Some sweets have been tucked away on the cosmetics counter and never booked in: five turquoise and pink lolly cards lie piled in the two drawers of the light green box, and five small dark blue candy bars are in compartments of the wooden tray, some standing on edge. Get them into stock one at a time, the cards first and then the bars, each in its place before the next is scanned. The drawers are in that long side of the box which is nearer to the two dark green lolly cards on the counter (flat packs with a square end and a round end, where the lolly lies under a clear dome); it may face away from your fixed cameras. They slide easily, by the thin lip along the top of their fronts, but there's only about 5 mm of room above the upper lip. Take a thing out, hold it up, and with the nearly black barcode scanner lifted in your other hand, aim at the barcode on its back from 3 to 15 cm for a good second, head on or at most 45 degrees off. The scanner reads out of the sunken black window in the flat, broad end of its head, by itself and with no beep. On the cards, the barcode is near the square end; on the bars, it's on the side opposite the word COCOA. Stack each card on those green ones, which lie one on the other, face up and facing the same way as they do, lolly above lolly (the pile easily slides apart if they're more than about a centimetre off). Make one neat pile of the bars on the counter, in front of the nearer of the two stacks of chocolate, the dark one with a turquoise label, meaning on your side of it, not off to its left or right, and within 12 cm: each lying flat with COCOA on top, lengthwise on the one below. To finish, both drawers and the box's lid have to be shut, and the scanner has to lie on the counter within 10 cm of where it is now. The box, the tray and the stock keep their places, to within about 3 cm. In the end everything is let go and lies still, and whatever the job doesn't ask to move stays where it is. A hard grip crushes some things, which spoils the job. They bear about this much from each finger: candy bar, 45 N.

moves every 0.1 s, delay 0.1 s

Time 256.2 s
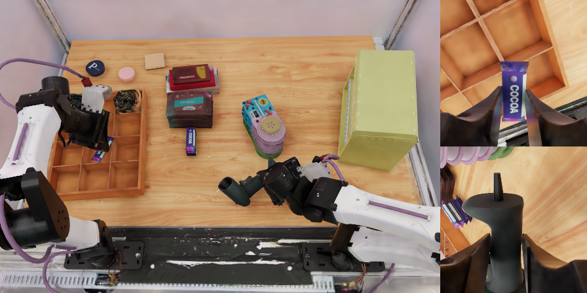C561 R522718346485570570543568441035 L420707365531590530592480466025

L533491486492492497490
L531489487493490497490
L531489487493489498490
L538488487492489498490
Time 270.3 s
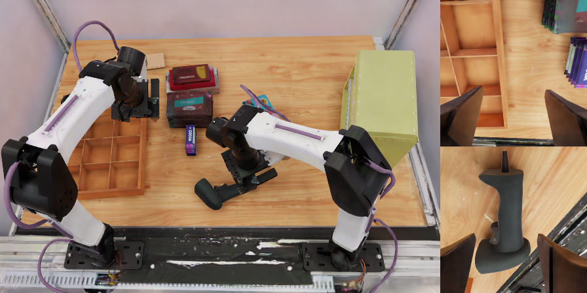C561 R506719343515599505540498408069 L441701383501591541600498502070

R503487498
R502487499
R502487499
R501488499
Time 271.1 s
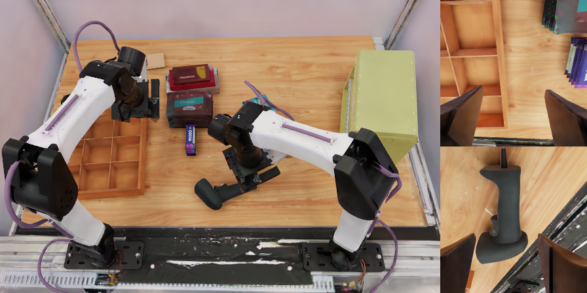C561 R507715343513599506540500408069 L441701383501591541600498502070

R499502501
R499502501
R499502501
R499502501
R499502501
R499502501
R500503500
R500503500
R500503500
R500503500
R500503500
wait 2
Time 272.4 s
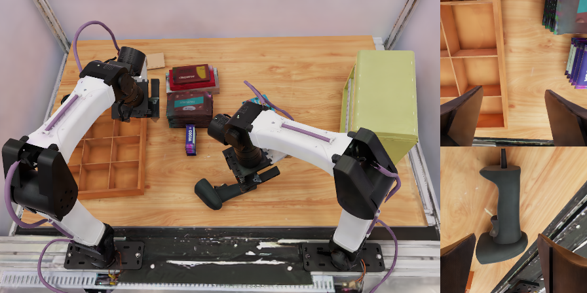C561 R507715343514599505540500408069 L441701384501591541600498502070

hold
hold
hold
hold
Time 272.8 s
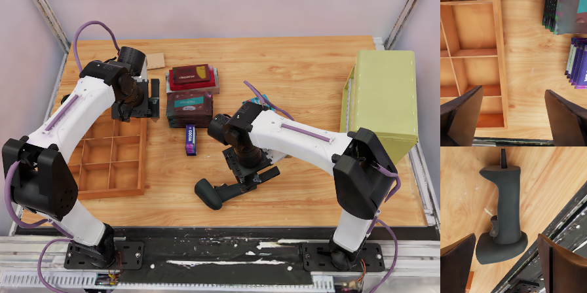C561 R507715343514599505540500408069 L441701384501591541600498502070

hold
hold
hold
hold
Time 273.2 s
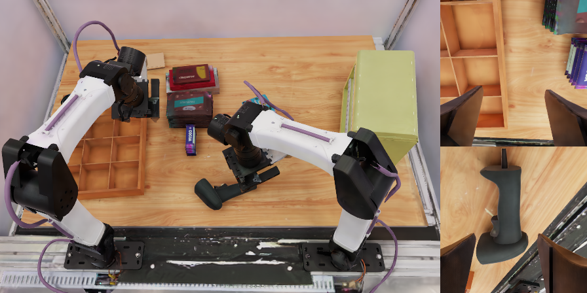C561 R507715343514599506540500408069 L441701384501591541600498502070

done
